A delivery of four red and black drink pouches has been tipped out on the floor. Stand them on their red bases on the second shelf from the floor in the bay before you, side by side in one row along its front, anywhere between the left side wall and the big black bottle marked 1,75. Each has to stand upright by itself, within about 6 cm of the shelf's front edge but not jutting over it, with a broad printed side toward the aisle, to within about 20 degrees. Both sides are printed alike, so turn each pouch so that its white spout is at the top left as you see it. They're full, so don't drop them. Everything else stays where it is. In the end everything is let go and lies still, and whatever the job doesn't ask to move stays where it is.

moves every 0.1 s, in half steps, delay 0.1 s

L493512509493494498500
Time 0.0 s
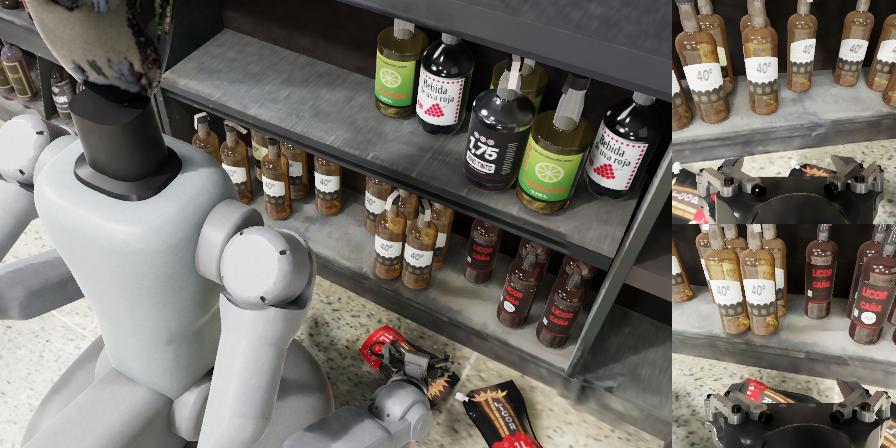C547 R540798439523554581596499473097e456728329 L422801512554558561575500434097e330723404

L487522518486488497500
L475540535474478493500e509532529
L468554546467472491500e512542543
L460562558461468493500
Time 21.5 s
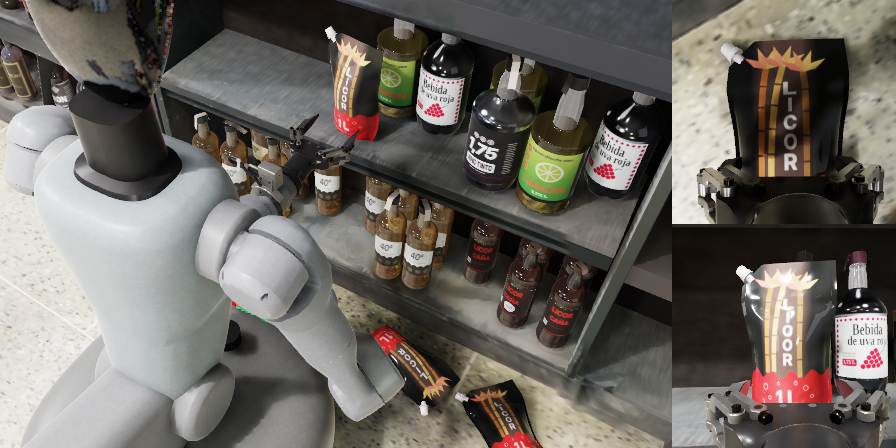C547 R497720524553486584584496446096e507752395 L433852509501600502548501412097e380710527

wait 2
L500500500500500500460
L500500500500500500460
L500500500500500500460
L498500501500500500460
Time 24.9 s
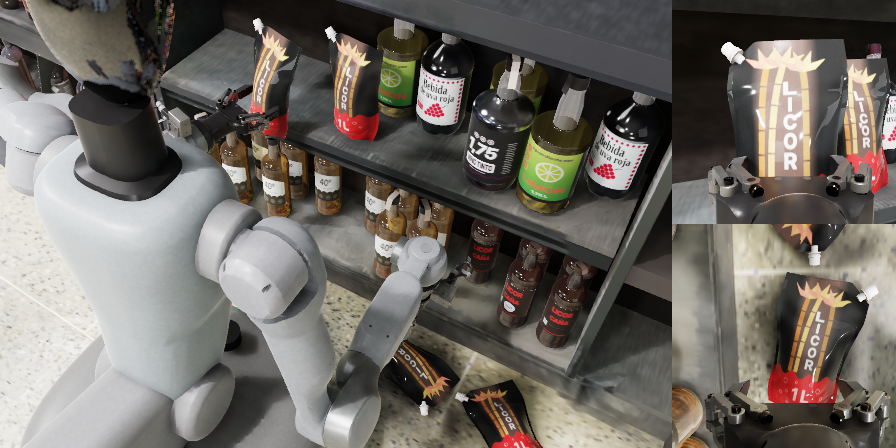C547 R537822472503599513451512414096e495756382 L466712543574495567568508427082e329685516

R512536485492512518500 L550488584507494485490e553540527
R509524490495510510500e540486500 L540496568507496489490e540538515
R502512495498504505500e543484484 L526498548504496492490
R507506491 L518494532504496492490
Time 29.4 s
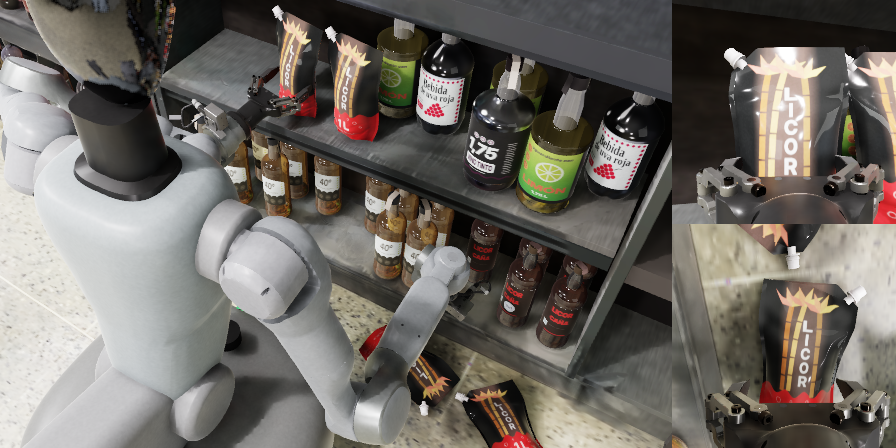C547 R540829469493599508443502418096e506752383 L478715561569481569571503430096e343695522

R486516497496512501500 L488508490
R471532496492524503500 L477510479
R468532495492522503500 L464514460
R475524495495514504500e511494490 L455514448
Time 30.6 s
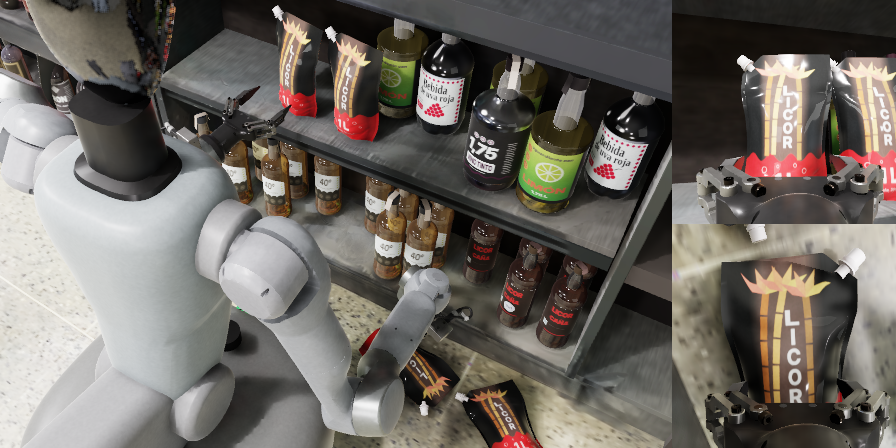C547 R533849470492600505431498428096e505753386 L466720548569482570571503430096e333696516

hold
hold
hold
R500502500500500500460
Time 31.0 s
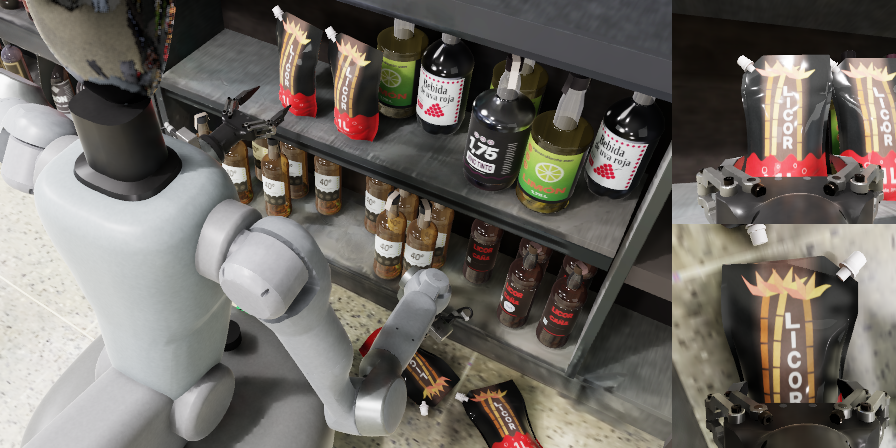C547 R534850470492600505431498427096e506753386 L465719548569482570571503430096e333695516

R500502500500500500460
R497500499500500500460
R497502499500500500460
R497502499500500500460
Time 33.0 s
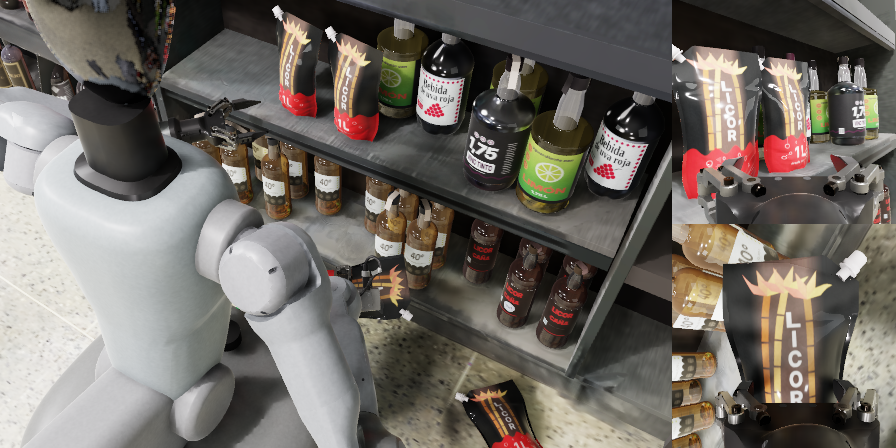C547 R498796478513571569519567428082e509732341 L460721531598495517518508402096e312673499

R442388539541452472490 L477504479500526504500
R444388538541452472490 L473504480500526504500
R441386537543454473490e538464494 L472504476500528506500
R442386534543454473490e534470500 L470504477500528506500
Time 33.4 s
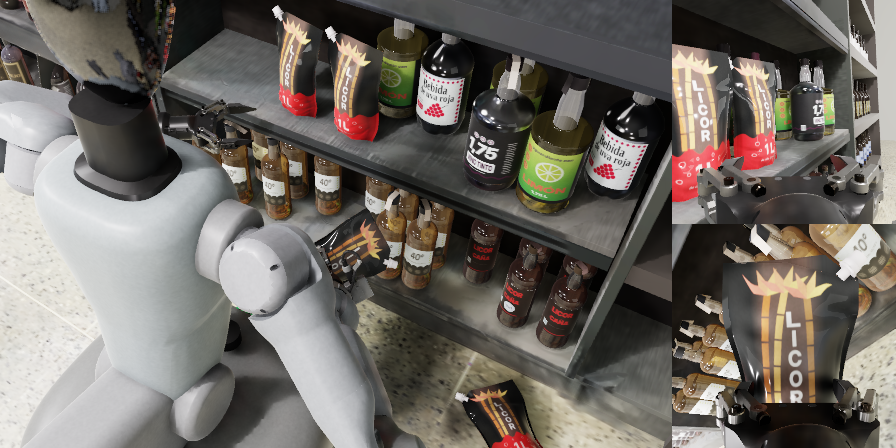C547 R488779483497548588552576460082e517723337 L455722524600498496496508400096e310671496

R444386534543454473490 L470502477500530504500
R451382535543454473490 L469502475498532505500
R452384533543454473490 L469502475498532505500
R452390526543456471490 L472500472499532503500
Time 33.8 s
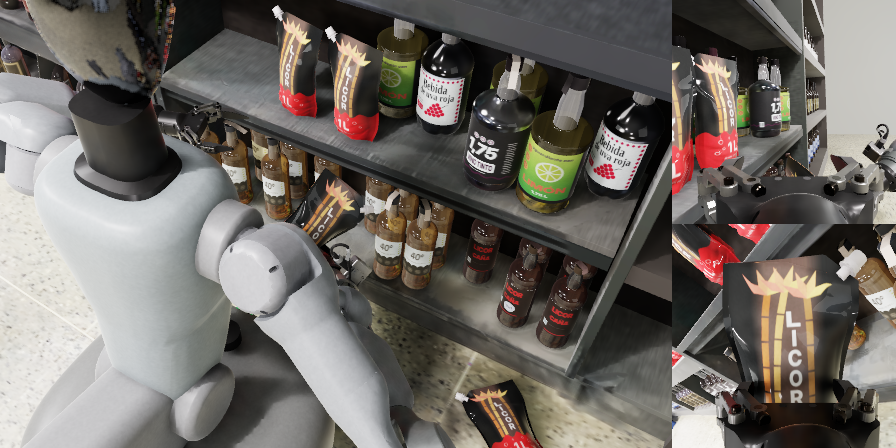C547 R478762488473525593572569503082e524718339 L448721517596501472472506404096e310671496

R452388526545456473490e526510535 L477500472499532503500
R451386524545456473490e522520543 L485498478497526503500
R458384526545456473490 L491498482497522503500
R460382523545456473490 L497498486498516501500
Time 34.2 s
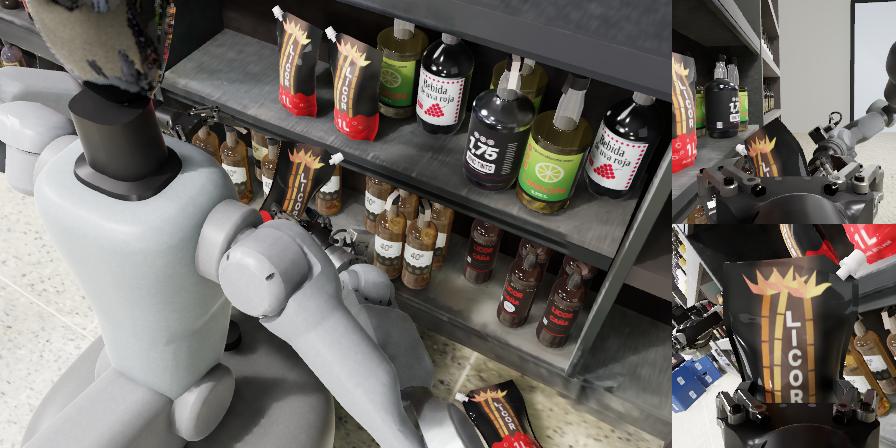C547 R470745492446507584576547545082e531719347 L444721510587502452452503413096e312673500

R456384519546458474490 L502498493500510500500
R457394516540462477490
R460400513537464478490
R467414510532470482490e511526577
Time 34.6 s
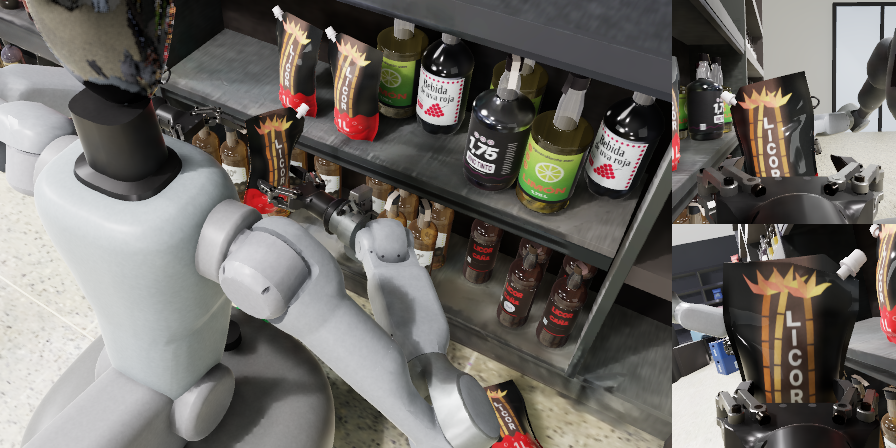C547 R463727497424500565564517575082e537724361 L444720508584502446446503416096e314674502

R473428508527476488490e505524566
R483444506521484492490
R489454504515490494490
R492470501509494497490
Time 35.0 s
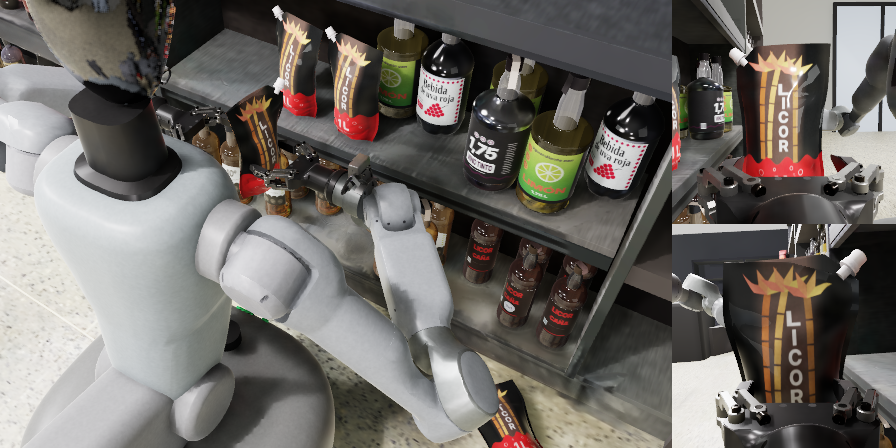C547 R460717499415499553553500585082e539727373 L444721509584502446446503416096e314674502

R494478500506498500490
R496484500
R496484500
R496484500
R496482500
R497484499
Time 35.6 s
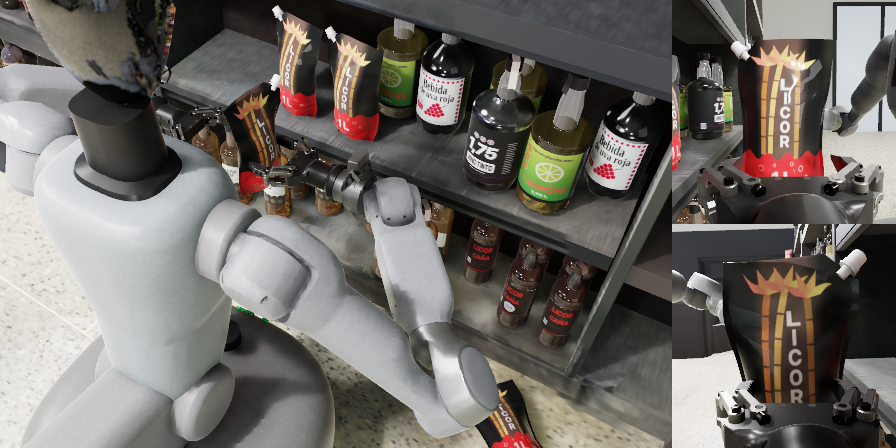C547 R460716499414499552552498586082e539727374 L444721509584502446446503416096e314674502

R497488499
R500492500
R500494500
R500496500
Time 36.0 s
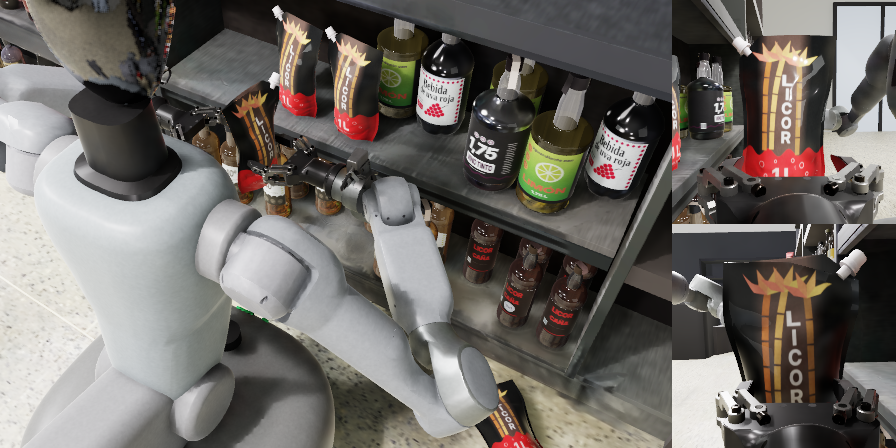C547 R459715499414498551551497586082e539727374 L444721509584502446446503416096e314674502

hold
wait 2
L519502489
L537504478
L552500462
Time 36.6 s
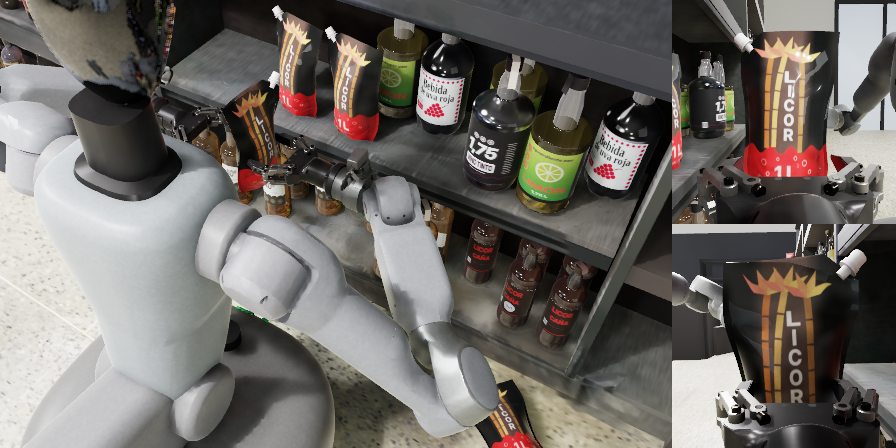C547 R459714499414498551551497586082e539727374 L446721508584502447447503416096e315675503

L559500457
L555498458
L544498464
L530498476
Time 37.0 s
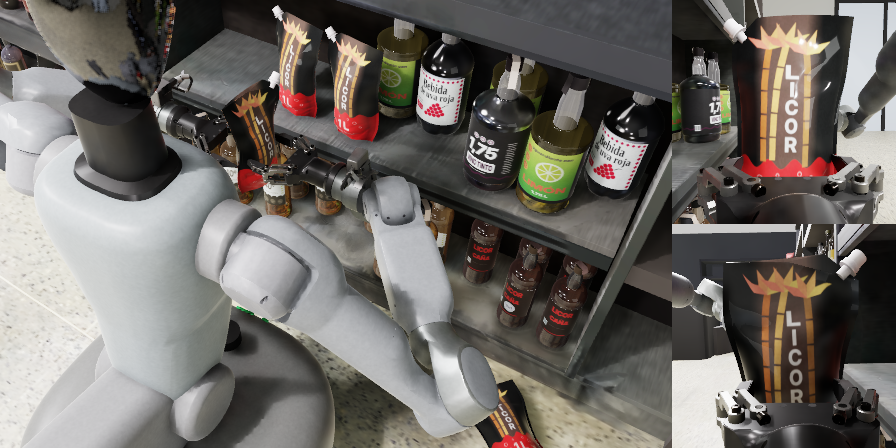C547 R459714499414498551551497586082e539727374 L457721501584502446446503416096e318677507

L518498480
L509500490
L502500495
hold
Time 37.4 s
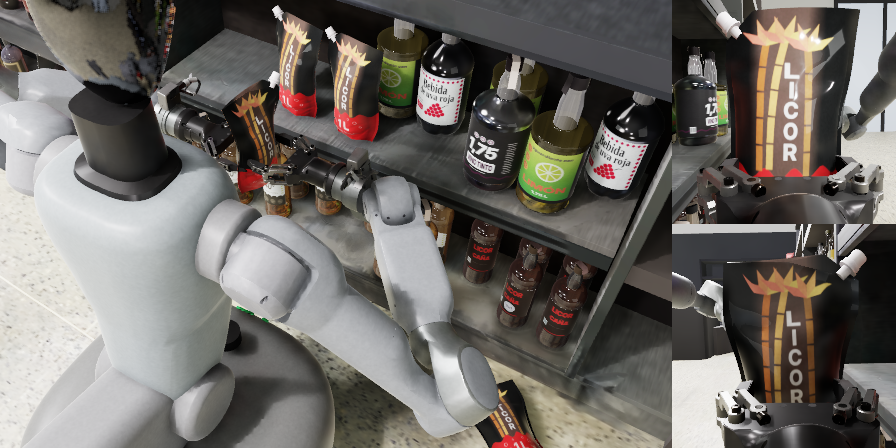C547 R459714499414498551551497586082e539727374 L461721499584502446446503416096e320679509

hold
L499502498498500501460
L499502498498500501460
L499500498498500501460
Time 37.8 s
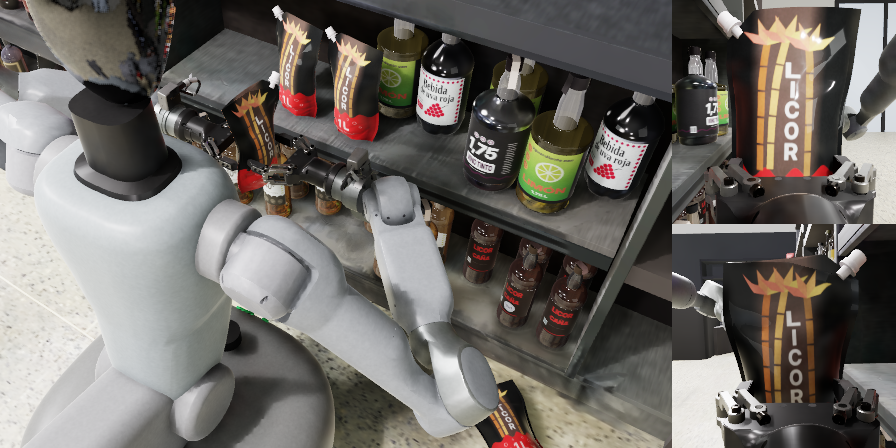C547 R459714499414498551551497586082e539727374 L461721499584502446446503416085e320679509

L500500496500502500460
L500500496500502500460
L500500496500502500460
L500502496
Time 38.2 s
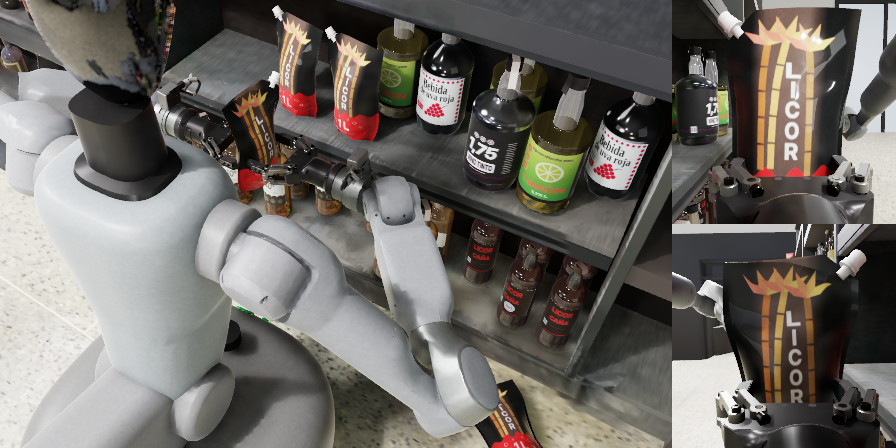C547 R459714499414498551551497586082e539727375 L461721499584502446446503416082e320679509

L500500496
L500500496
L500500496
L500500496
L500500496
L500500496
L500500496
R500500500500500500515 L500500496
R500500500500500500515 L500500496
R500500500500500500513 L500500496
R503514503 L501492502
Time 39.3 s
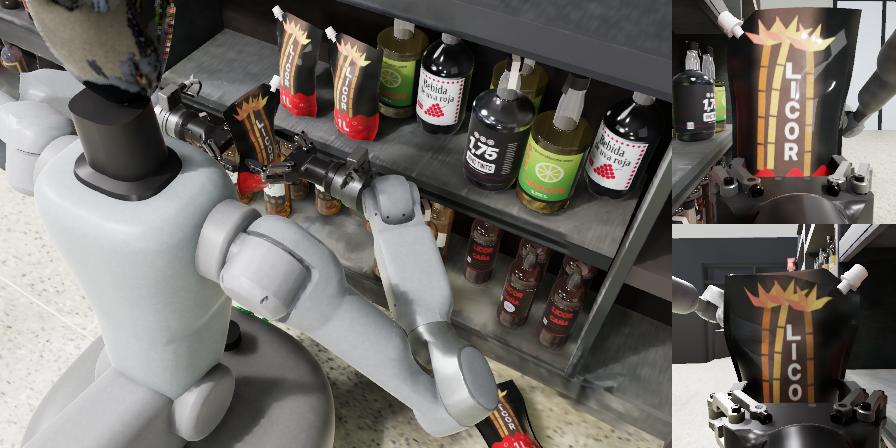C547 R459712499414496551551496586095e539727375 L460723498584503445445502417082e320679509

R503518503 L503488503
R503514501 L503490503
R502510499 L501492502
R521508488 L500494500
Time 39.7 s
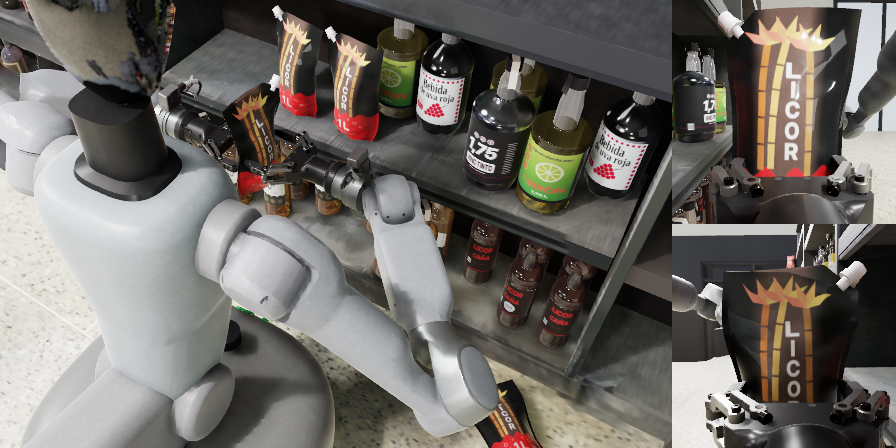C547 R459713499414497551551496586096e539727374 L461722498584502445445502416082e320679509

R538506477
R569500462
R588498450
R609526449493504494500 L497494520500490500490
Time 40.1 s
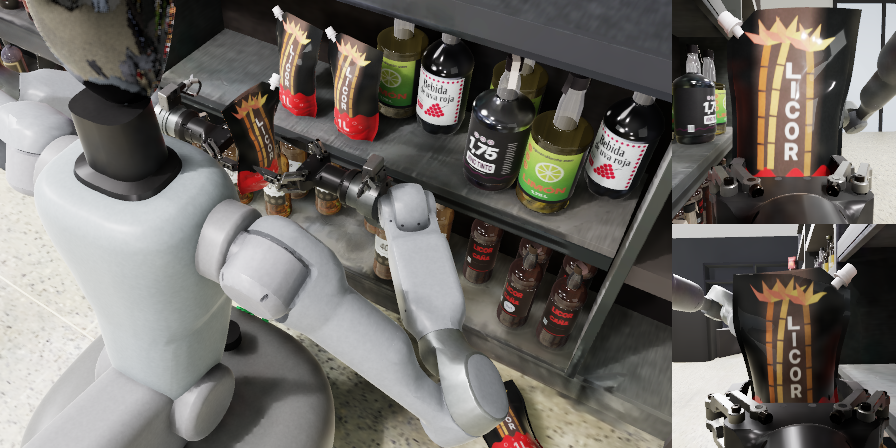C547 R468713493414496550551497586096e541721367 L461721498584502445445503416082e320678509

R616550451485506488500e514428433 L496492540500480500490
R614574458477508483500e511428443 L490486572502464499490
R608580464474510482500 L486480588502456499490
R604588464472510481500 L480474608501448497490
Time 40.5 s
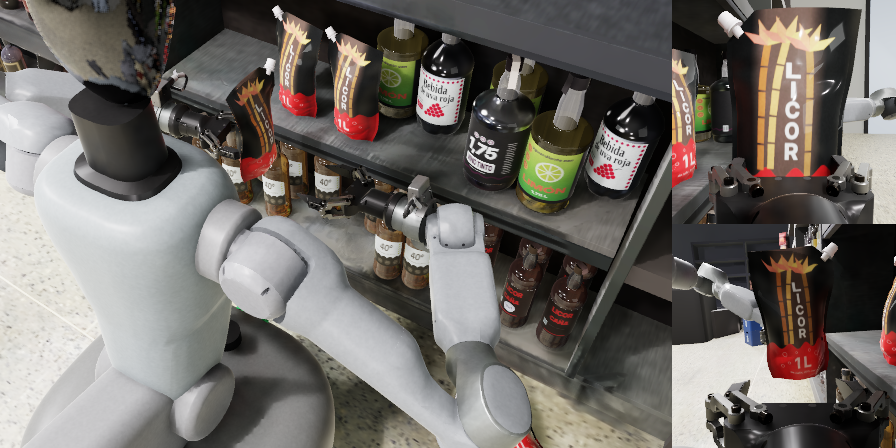C547 R489724483416509553554502584096e544707354 L460719509593502463463504407082e315675503

R599592461472510481500 L479472615501444497490
R596596460471512479500 L473472617499444498490
R595596458469512480500 L470470614499446498490
R595596456469512480500e503458486 L468470614501446497490
